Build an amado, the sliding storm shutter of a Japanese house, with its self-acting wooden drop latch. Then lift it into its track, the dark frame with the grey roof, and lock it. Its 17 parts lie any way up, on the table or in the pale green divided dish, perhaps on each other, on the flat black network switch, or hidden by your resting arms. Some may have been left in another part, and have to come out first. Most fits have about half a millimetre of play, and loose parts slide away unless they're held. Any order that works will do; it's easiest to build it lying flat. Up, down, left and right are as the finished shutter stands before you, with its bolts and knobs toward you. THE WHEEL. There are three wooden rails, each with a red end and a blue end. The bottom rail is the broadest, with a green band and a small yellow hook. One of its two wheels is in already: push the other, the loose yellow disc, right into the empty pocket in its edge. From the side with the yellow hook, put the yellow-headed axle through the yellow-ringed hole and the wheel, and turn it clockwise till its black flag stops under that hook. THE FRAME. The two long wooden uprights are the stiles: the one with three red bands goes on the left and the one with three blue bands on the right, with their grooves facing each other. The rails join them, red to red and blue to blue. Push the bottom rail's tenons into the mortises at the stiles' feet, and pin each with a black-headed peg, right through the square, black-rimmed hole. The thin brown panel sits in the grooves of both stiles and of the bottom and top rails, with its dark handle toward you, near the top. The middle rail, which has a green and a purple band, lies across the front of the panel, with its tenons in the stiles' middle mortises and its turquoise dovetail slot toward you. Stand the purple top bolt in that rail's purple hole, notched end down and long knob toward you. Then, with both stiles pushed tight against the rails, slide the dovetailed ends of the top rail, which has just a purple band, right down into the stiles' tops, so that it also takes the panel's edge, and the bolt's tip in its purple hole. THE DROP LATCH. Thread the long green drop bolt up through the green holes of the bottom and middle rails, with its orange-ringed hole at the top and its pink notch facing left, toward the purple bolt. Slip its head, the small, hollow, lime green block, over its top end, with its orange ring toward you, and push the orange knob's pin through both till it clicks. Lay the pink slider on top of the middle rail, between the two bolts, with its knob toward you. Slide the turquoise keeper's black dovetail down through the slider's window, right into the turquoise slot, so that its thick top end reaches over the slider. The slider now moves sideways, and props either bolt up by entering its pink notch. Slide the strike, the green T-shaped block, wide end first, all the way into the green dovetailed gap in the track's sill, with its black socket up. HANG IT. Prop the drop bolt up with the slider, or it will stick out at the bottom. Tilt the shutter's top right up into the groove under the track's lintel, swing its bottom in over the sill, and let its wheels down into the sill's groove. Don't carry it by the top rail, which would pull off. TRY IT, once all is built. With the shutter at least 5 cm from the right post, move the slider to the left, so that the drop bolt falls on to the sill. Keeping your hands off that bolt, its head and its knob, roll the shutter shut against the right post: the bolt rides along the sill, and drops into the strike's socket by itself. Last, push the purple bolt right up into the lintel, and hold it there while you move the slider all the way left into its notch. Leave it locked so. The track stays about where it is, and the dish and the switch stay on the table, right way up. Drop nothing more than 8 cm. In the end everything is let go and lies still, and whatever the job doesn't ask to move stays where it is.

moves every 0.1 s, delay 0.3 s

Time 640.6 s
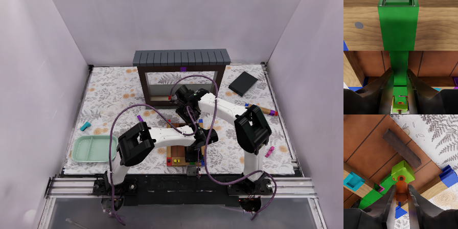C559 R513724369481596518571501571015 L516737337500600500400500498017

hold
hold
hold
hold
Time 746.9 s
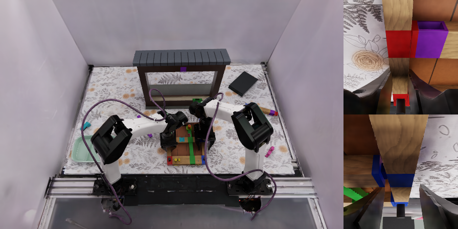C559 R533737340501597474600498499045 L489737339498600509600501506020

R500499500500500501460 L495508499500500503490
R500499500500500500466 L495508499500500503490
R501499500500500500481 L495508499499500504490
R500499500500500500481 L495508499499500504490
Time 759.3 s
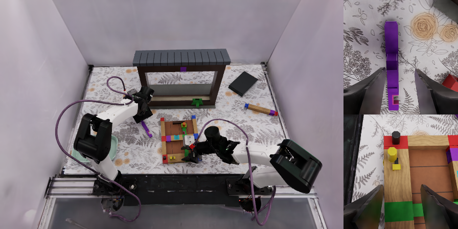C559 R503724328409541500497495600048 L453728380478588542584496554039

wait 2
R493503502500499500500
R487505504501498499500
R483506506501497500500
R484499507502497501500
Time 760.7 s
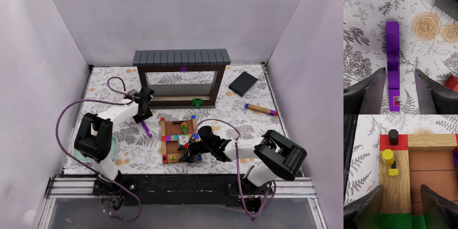C559 R498729330410544497495498600048 L453729380477588542584496554039

R491492504504498503500
R492492504504498503500
R492492504504498503500
R492493503504498502500
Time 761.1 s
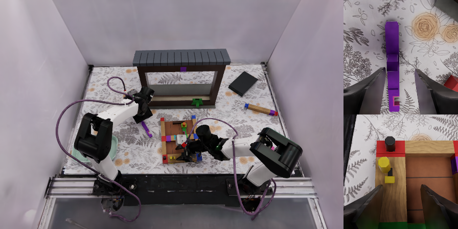C559 R496729330410543496494498600048 L453729380477588542584496554039

R493493503503498502500
R494494502503498502500
R497497501
hold
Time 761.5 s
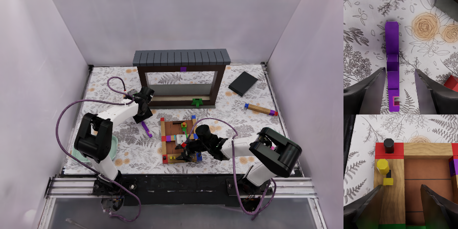C559 R495729331410543496494496600048 L453729380477588542584496554039

hold
hold
L500504501
L500508502
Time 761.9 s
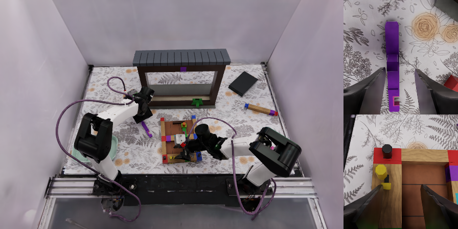C559 R494728331409541496493493600048 L453729380477588542584496554039

L499508502
L499510501
L498510500
L498510500
L497511500
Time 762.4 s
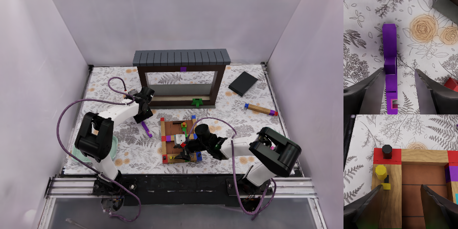C559 R494727331409541496492493599048 L454730381478588543584496553039

L497511501
L497511501
L497508501
L497506500
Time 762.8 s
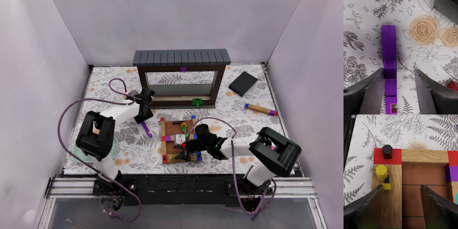C559 R494727331409541496492493599048 L454733381478588543584496554039

L497503499
L497503498
L497503498
L497503498
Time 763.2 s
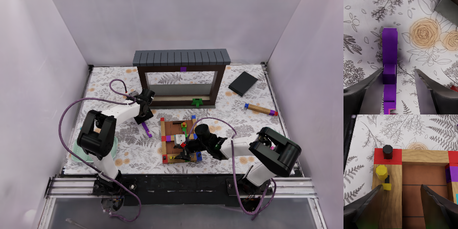C559 R494727331409541496492493599048 L454734382478588543584495554039

L497502498
L498502498
L500501499
hold
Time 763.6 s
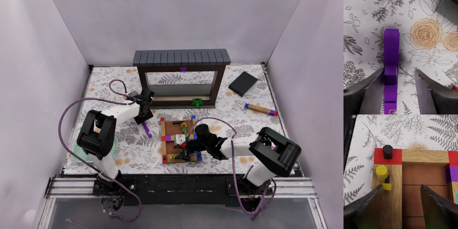C559 R494727331409541496492493599048 L453734382478588543584495554039

hold
hold
R498503500
R496505500
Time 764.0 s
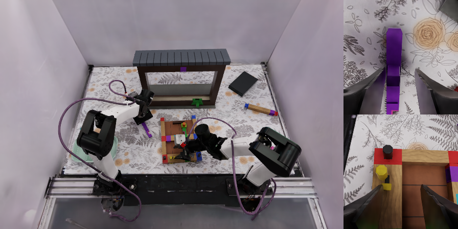C559 R494727331409541496492493599048 L453735381478588542584496554039

R496505500
R496508500
R497510500
R499511501499502498500
R500513501498502497500
R500516501498503496500
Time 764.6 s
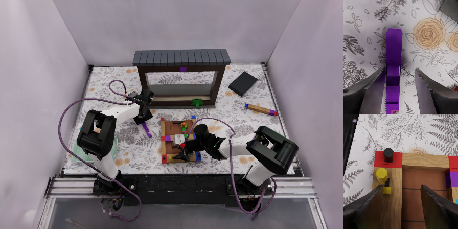C559 R492727331408539494491492599048 L453735381478588542584496554039

R501516501498503496500
R503516501498503495500
R505516501498503494500
R506516500498503494500
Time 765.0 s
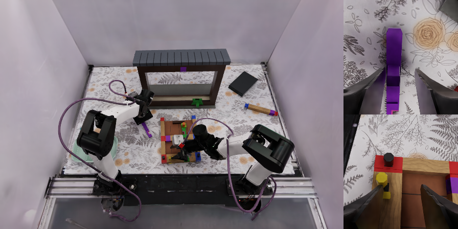C559 R490727331407537493489492599048 L453735381478588542584496554039

R506516500498503494500
R507516500498503494500
R507516500498503493500
R507516501498504493500
R507516501498504493500
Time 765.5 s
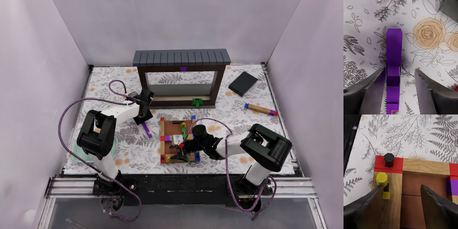C559 R489727331407536493489492599048 L453735381478588542584496554039

R507516500498503493500 L498498500
R507516500498503493500 L497497500500500501500
R507516500498503493500 L496496499500500502500
R507516500498503493500 L495494499499501503500
R507516500498503493500 L495495498
R507516500498503494500 L495496498
R507516500498503494500 L495498497499500503461
R507516500498503494500 L494498497499500503461
R507516500498503493500 L495498497499500502473
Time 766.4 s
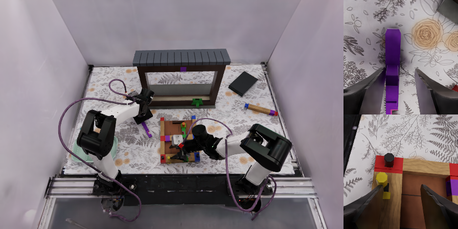C559 R489727331407536493489492599048 L453734382478588542585496553039

R507516500498503493500 L495498497500500502486
R507516500498503493500 L495498498500500502486
R507516500498503493500 L496498498500500502486
R507516500498503493500 L496498498
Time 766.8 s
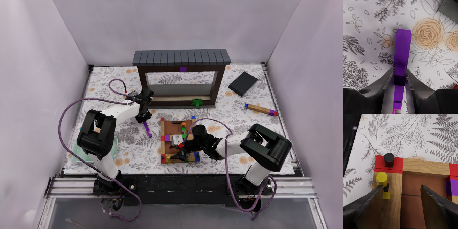C559 R489727331407536493489492599048 L453734381477588542585497553014

R507516500498503493500 L497498499
R507516500498503493500 L498498500
R507516500498503493500 L499498500
R507516500498503493500
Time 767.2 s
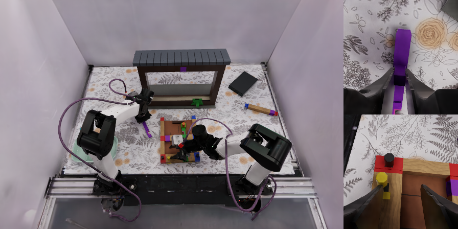C559 R489727331407536493489492599048 L452734381476588541585499553014

R507516500498503493500
R507516500498503493500
R507516500498503493500
R507516500498503493500
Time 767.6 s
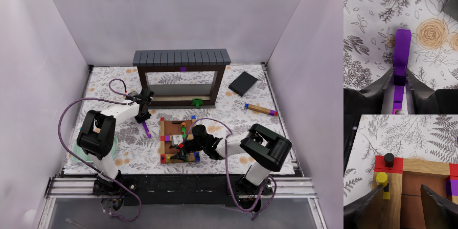C559 R489727331407536493489492599048 L452734381476588541585499553014

R507516500498503493500
R507516500498503493500
R507516500498503493500
R507516500498503493500
R507516500498503493500
R507516500498503493500
R507516500498503493500
R507516500498503493500
R507516500498503493500
R507516500498503493500
R506514500498505494500
R505512500498506494500
R504510500498507494500
R504508500497507494500
R505508500497506494500
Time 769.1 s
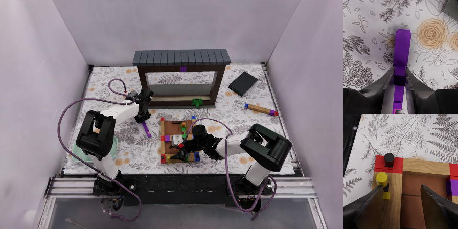C559 R489727331407536493489492599048 L452734381476588542585499553014

R506508500497505495500
R507508500498505495500
R507508500498504495500
R507508500498504495500
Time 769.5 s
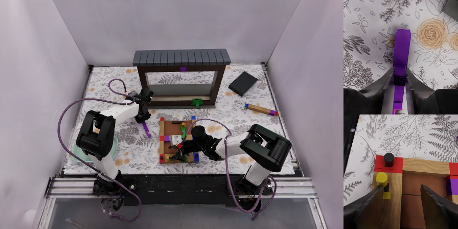C559 R488727331407537495492492599048 L452734381476588542585499553014

R507508500498504495500
R507508500498504495500
R507508500498503495500
R507508500498502496500
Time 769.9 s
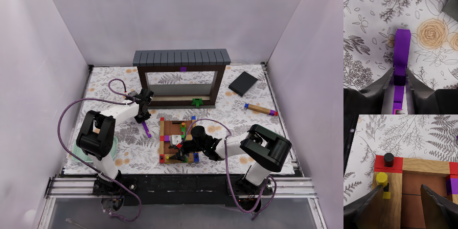C559 R488727331407537496493492599048 L452734381476588542585499553014

R506508500498502497500
R506508500498501497500
R506507500499501497500
R505507500499501497500 L500492500
